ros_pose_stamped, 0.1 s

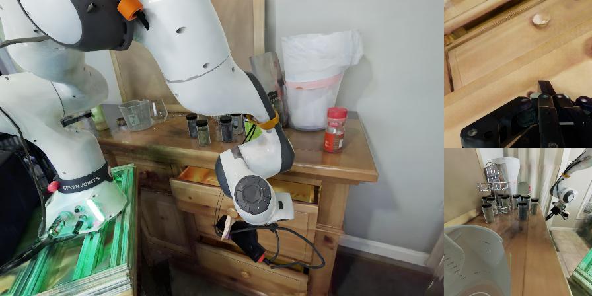R 455 -121 -182, 30 54 -78, -47 80 38, 0. Camera 219 -596 352, 25 86 -45, 94 -32 -10
pose: {position: {x: 0.4552, y: -0.1210, z: -0.1817}, orientation: {x: -0.195, y: 0.924, z: 0.248, w: 0.214}}
gripper: {position: 0.0000}

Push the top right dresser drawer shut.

pose: {position: {x: 0.4913, y: -0.0783, z: -0.1933}, orientation: {x: -0.179, y: 0.931, z: 0.246, w: 0.200}}
